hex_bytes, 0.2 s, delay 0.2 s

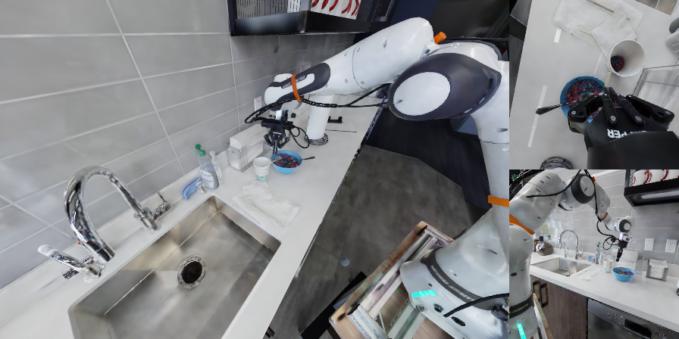R 94 459 675, -7 98 -20, -94 0 33, 10. Camera 596, -2 65 76, 100 3 0

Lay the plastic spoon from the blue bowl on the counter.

7DE7FF8127E681986FE3E
